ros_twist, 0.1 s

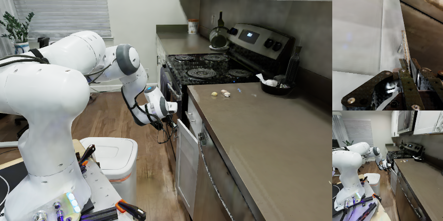R 685 320 -269, 46 -4 -89, 8 100 -1, 10. Camera -30 -498 445, 55 69 -47, 78 -62 0

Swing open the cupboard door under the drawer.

twist: {linear: {x: -0.143, y: -0.004, z: 0.002}, angular: {x: -0.02, y: 0.17, z: 0.46}}
gripper: {position: 0.000}
